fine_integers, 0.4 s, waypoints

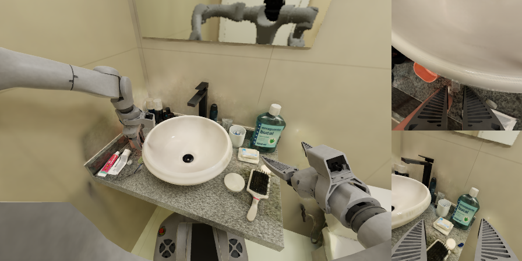R 117 -249 228, 93 3 -36, 15 -94 32, 118. L 339 296 51, 20 3 -98, -98 -1 -20, 35. Base. Camera -226 26 594, 78 0 -63, 0 -100 0
11691,-24938,22790,24049,4632,16637,11846,33902,29612,5072,-21104,20859,-1814,3505,0,0,0

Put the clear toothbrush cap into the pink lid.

11682,-24913,22797,24053,4628,16632,11846,34371,29839,2144,-21036,20964,-1722,3610,-4,2,1
